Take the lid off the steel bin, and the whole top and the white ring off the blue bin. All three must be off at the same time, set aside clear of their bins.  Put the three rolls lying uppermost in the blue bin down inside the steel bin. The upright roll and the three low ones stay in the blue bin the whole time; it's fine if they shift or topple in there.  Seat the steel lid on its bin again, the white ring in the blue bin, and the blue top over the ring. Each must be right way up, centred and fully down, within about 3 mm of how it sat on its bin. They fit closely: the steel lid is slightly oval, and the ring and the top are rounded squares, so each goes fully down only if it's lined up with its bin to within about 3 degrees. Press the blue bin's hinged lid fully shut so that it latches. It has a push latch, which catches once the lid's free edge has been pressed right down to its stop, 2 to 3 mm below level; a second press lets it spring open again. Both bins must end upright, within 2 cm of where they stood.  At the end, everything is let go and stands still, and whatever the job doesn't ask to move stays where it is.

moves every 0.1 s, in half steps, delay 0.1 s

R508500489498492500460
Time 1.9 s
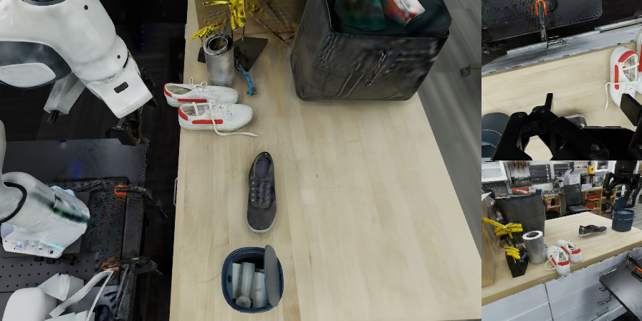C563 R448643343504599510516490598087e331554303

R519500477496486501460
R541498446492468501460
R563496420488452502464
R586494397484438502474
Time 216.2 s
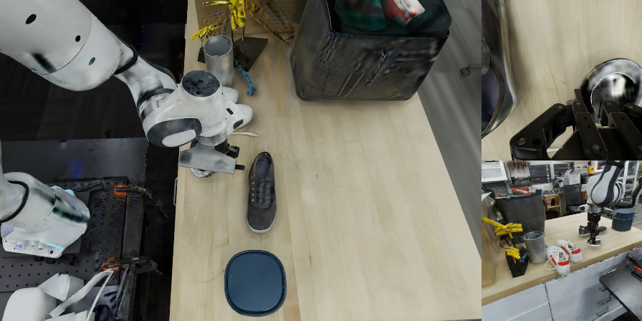C563 R481700350503600499401503516018e408549319

R494304568496494474490
R491314580497494476490
R493344604497496480490
R500368623498498484490
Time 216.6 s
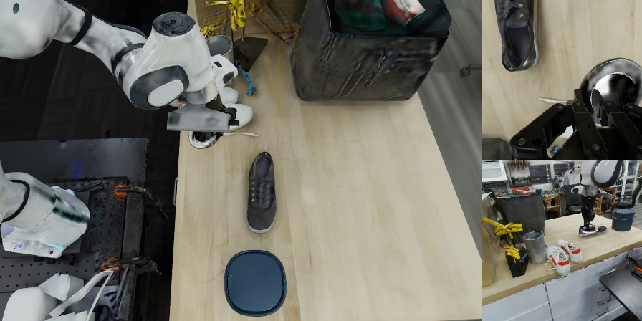C563 R482675362515599498402515512018e391543315

R508402642499500490490
R514426656
R522444663
R527456670
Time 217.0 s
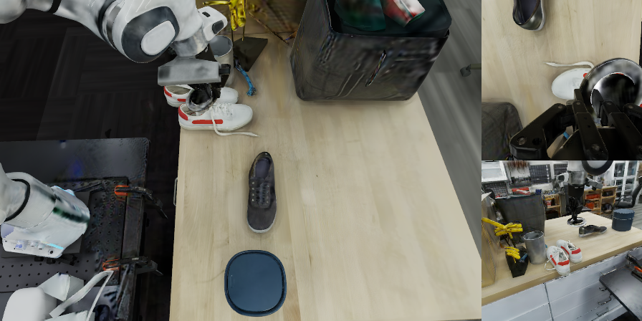C563 R481662383521598499403521510018e388543317

R531462675
R534462679
R534464681
R534464681
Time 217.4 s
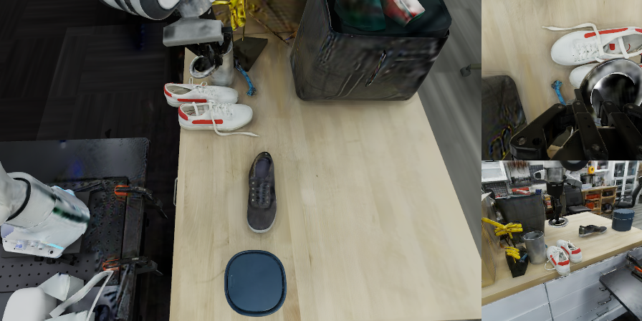C563 R482658408521598499403521510018e397546326

R529488661
R527510644
R525526601
R522532570
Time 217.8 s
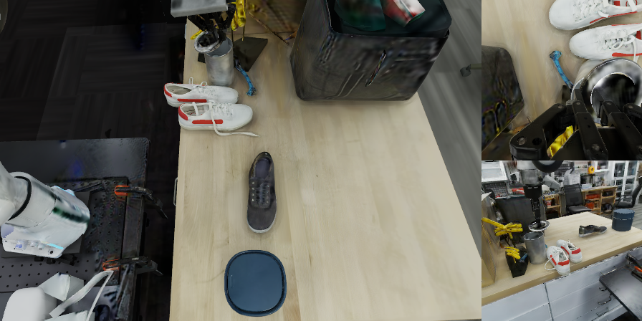C563 R484660430521598498403521510018e407554337

R520514538
R517492522
R514472514
R510464511
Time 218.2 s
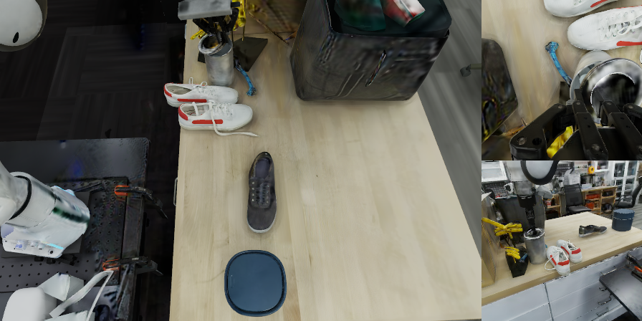C563 R485667435520598498403520510018e412559343

R507464509
R505466505
R503470504
R500480502
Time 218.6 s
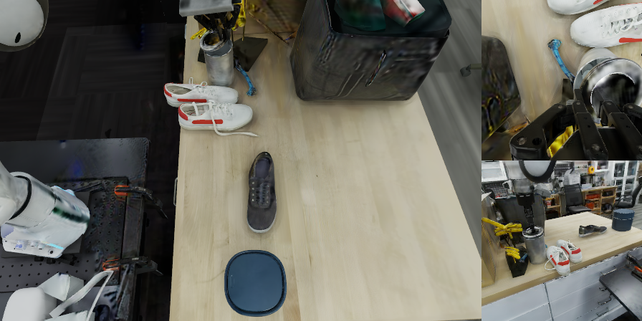C563 R487665437521598498403521511018e412559343

R498488498
R497494494
R497498494
R499498494
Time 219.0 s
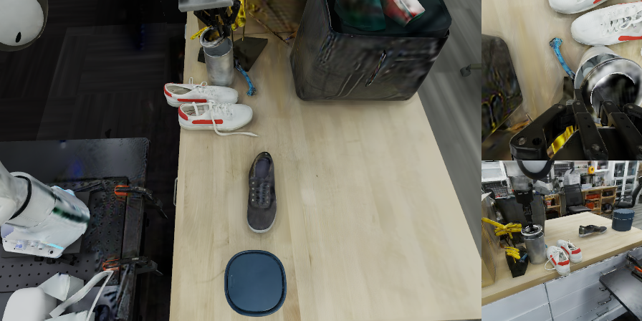C563 R487663437521598498403521511018e412559343

R499500494
R499500494
R499502494
R497502496
R497502496
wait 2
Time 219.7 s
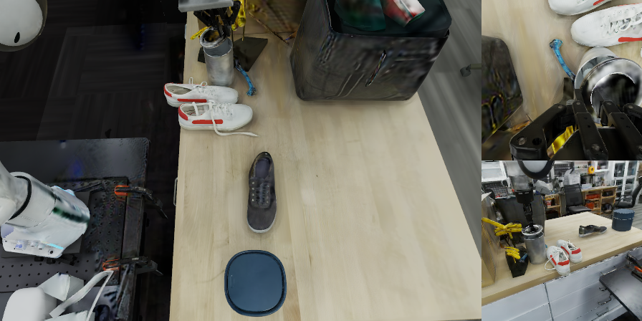C563 R487663437521598497403521511018e412559343

hold
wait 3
R500508502
R500518502500502500490
R498526502
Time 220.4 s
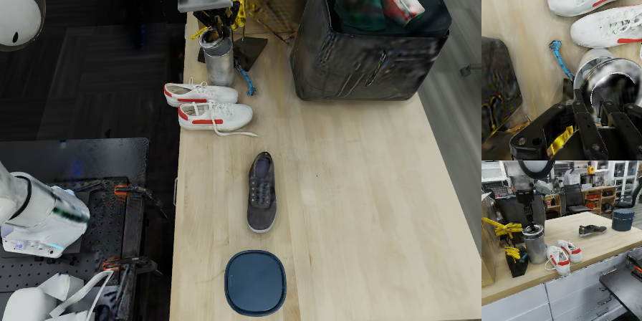C563 R486663436521598497403521511018e412559342

R501532506502506500490
R501536508502506498490
R503538510502506498490
R504532512
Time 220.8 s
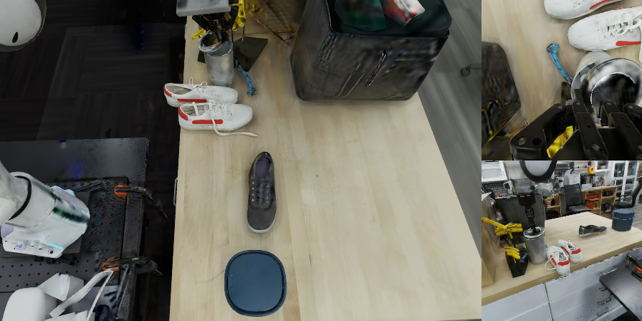C563 R485666435521598496403521513018e412559342

R506524513
R510516515
R516512514
R520510513
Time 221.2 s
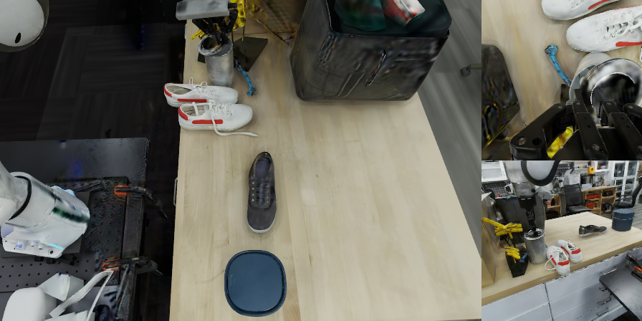C563 R485668435521598496403521514018e412559343

R524510513
R528508512
R530508512
R526508514
R523508517
R521510517
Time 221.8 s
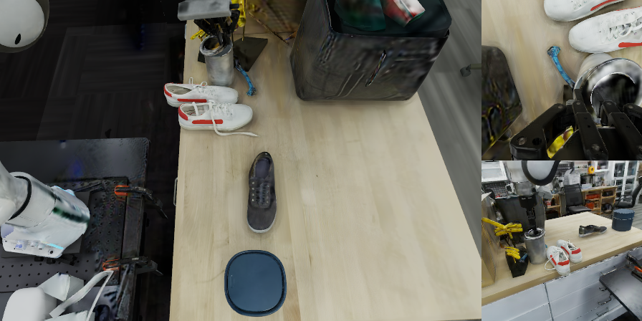C563 R486667434521598496403521515018e413559343

R519510517
R516510516
R512508512
R505506509
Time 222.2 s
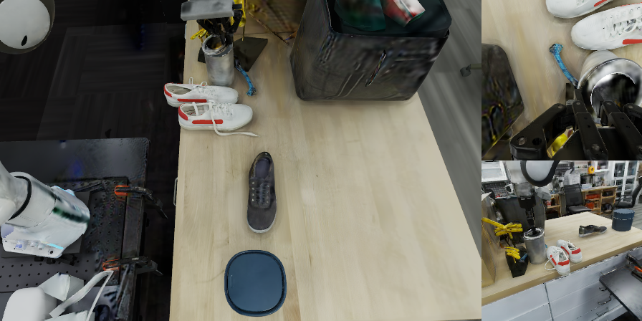C563 R488668435521598496404521515018e414561343

R503504504
hold
hold
R498496498
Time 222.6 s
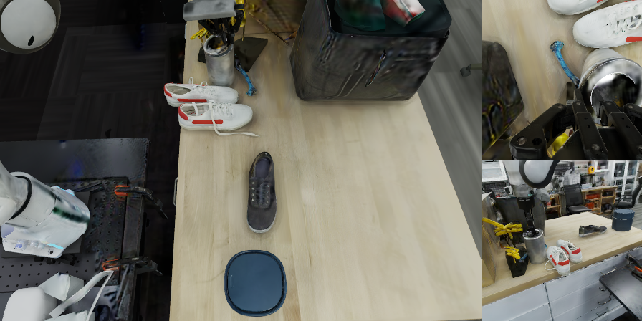C563 R489669436521598496403521515018e414562345

R498496498
R498496498
R498496498
R498496498
R498496498
R498496498
R498496498
R498496498
R498496498
R497496496
R497498496
R497500496
R497500496
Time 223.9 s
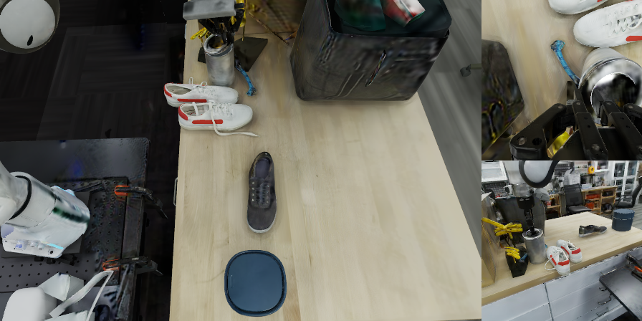C563 R489669437521598497403522514018e414562345

R495502497
R495502497
R499506496
R502510498
R504514499
R506518501
R508522501
R510526503
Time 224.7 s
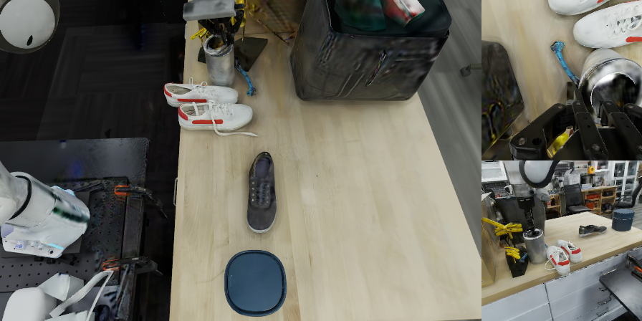C563 R489669436521598496403522515018e414562345

R512530502
R512534502
R513532504
R511530505
R511530505
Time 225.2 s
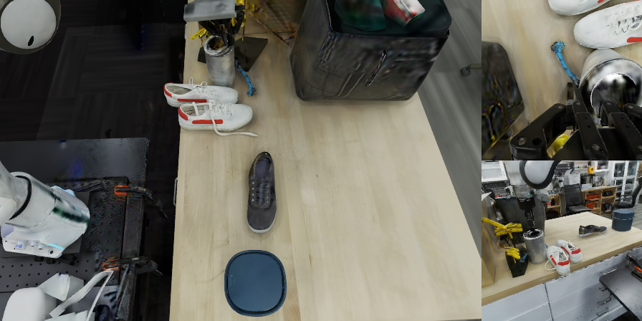C563 R490670436521598496403522515018e415562345

R511528505
R511528505
R511524505
R509518505
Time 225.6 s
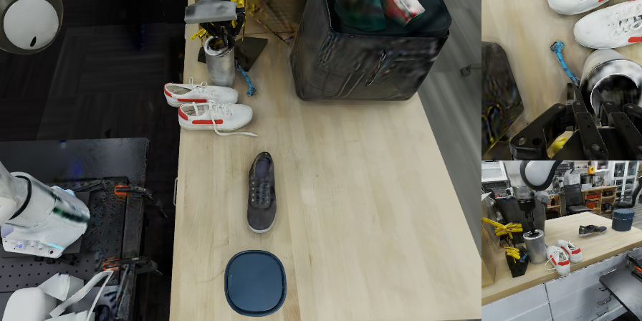C563 R490672436521598496403521515018e415562345

R507508503
R505500503
R505500503
R500498502500502500514
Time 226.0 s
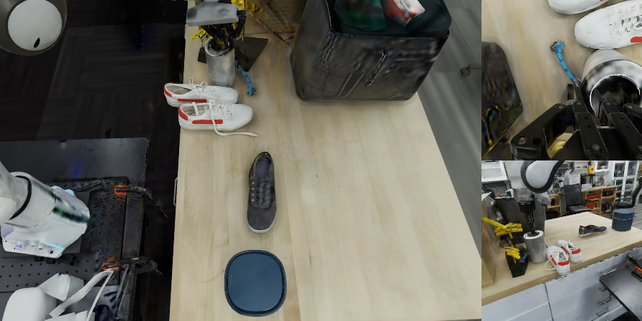C563 R490673436521598497403521515017e416563345

R496496501500502500513
R496496501500502500513
R496492503500502500506
R497486505
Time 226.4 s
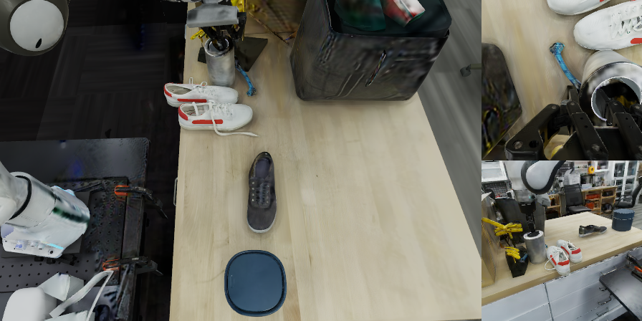C563 R490674435520598496403521515030e416564346

R499482504
R497474507
R495466507
R493460505
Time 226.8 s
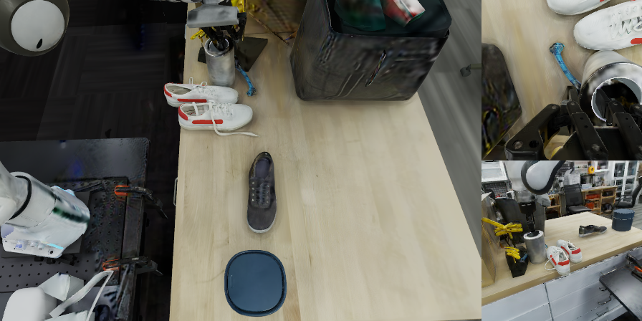C563 R491674436521598496403521515030e416564346

R488454504
R486444500501500506500
R483436496501500510500
R483414494501500524500
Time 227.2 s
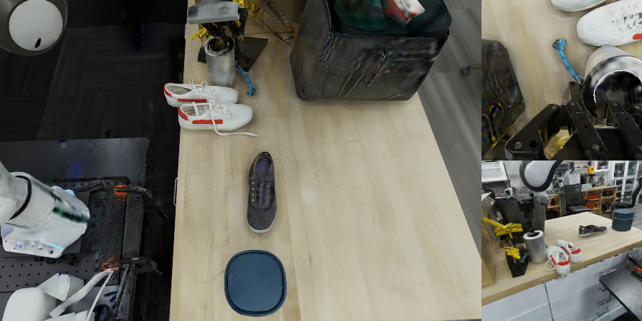C563 R492671437521598497403521515030e416563345

R483396492503502536500
R487398494505500538500
R490408497507500533500
R486440500505498523500
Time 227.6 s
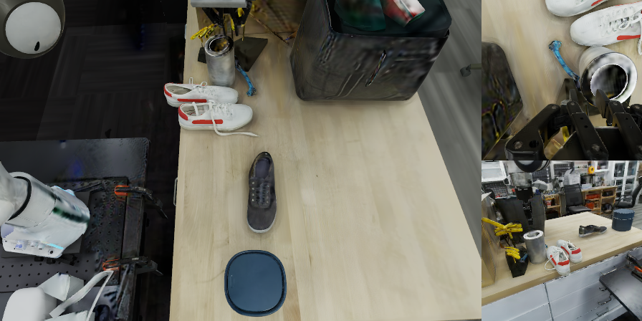C563 R492660436509600498402509516030e416562343

R480464505503498518500
R477480507502498512500
R477486507501498510500
R479488507501498510500
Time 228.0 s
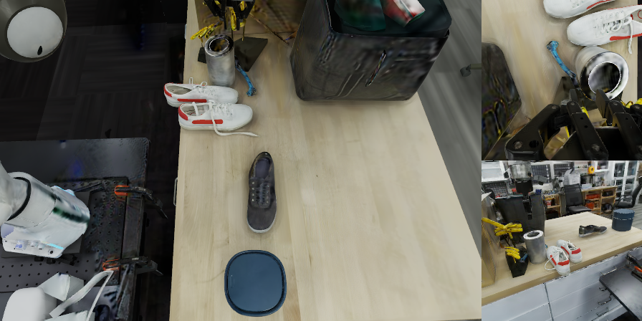C563 R492655435504600499401504516030e417562342

R480486505501500510500
R486486504501500508500
R494490503
R498496500
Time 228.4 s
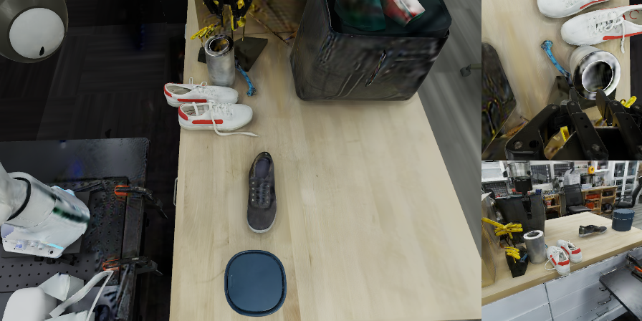C563 R490654436500600500401500516030e418563342

hold
hold
hold
hold
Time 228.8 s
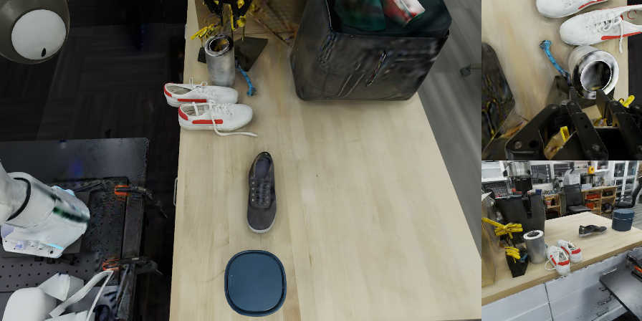C563 R490654436499600500401499516030e418563342

hold
hold
hold
hold
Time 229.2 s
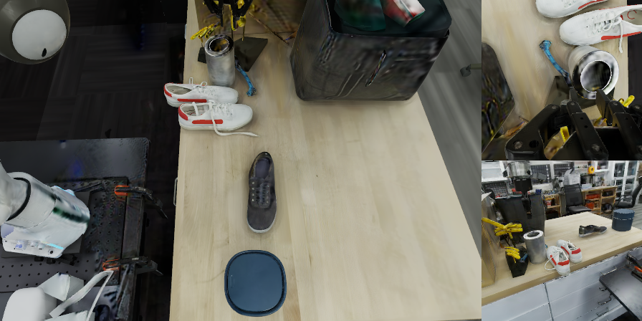C563 R490654436499600500401499516030e418563342

hold
hold
hold
hold
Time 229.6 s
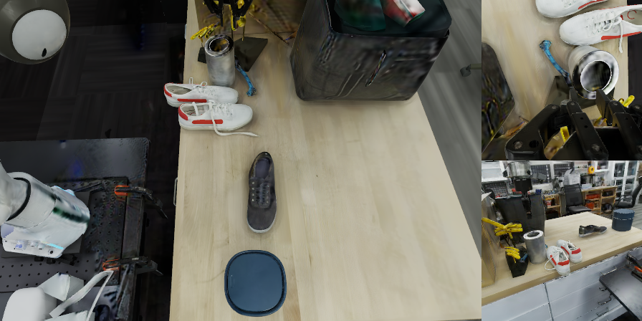C563 R490654436499600500401499516030e418563342

hold
hold
hold
hold
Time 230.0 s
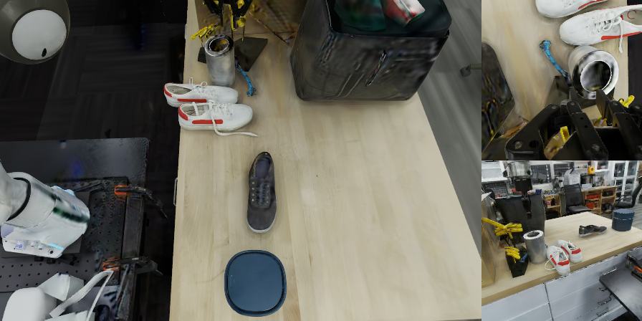C563 R490654436499600500401499516030e418563342

done
